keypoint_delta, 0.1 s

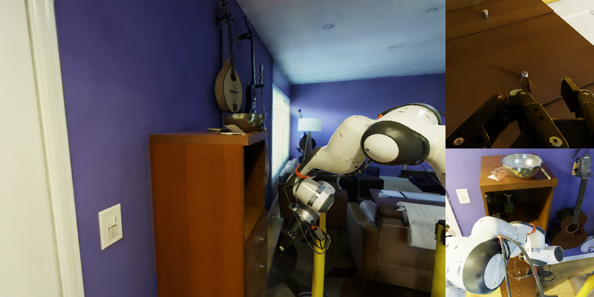R 226 541 847, -61 78 -13, -36 -42 -83, 40. Camera 643, 0 12 99, 100 2 0

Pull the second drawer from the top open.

R484539502497497496501501503
